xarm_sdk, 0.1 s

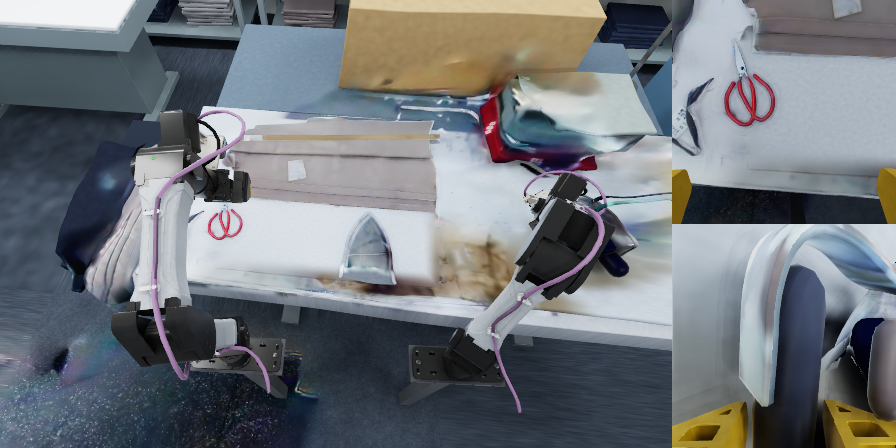R 348 -552 48, 24 -58 -78, 27 -73 63, 33. L 286 285 271, 46 0 -89, 0 -100 0, 92. Camera -164 12 926, 50 3 -87, 5 -100 0
right.set_servo_cartesian([347.9, -551.8, 48.1, 141.3, -1.1, 20.9])
right.set_gripper_position(301)
left.set_servo_cartesian([286.2, 285.3, 271.3, -180.0, -27.4, 0.1])
left.set_gripper_position(841)

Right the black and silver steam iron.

right.set_servo_cartesian([344.4, -529.4, 60.4, 145.5, -2.7, 18.8])
right.set_gripper_position(0)
left.set_servo_cartesian([286.1, 285.2, 271.1, -180.0, -27.3, 0.0])
left.set_gripper_position(850)
